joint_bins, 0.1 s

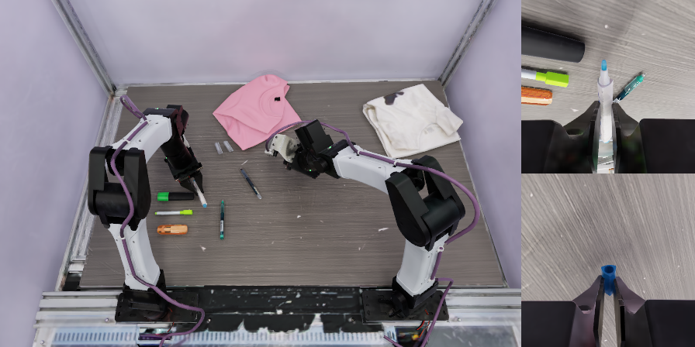R joints 32 107 67 -16 -1 -39, 380 -82 54, 46 33 -82, 87 -37 34, 10. L joints -6 114 83 -65 11 -31, 308 222 62, -13 -18 -98, 45 -89 11, 11. Camera -159 15 966, 49 3 -87, 0 -100 -3

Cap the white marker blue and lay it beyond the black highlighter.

136 127 113 159 126 106 0 125 126 127 125 136 152 0
